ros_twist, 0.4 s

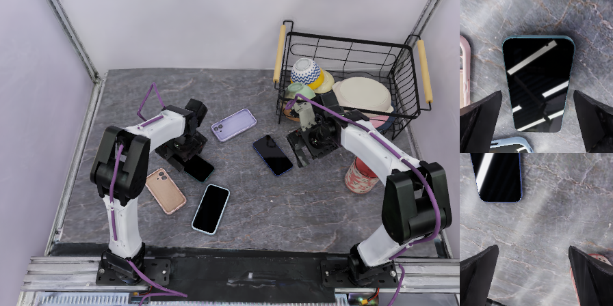R 320 -197 105, 33 21 -92, 53 -85 -1, 84. L 350 182 26, 16 25 -95, 81 -59 -2, 85. Camera -168 12 973, 50 3 -87, 1 -100 -3

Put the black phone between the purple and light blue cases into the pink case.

right_twist: {linear: {x: 0.000, y: 0.000, z: 0.000}, angular: {x: 0.00, y: 0.00, z: 0.00}}
right_gripper: {position: 0.085}
left_twist: {linear: {x: -0.002, y: -0.001, z: -0.010}, angular: {x: 0.00, y: 0.00, z: 0.00}}
left_gripper: {position: 0.085}
